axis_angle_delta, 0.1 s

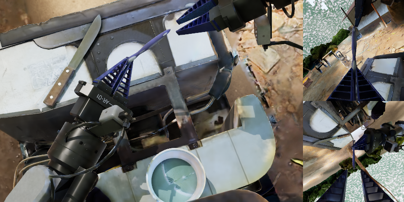R 460 -121 247, -4 85 -53, -82 27 50, 31. L 446 -12 172, 70 -71 6, -55 -59 -59, 8. Camera 138 22 1011, 25 -7 -96, -26 -97 0

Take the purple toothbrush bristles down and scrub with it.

right position: 0.0 0.8 -0.5; gripper: 3.2
left position: 0.0 0.0 0.0; rotation: -0.77 0.48 -0.41 0.1; gripper: 0.0
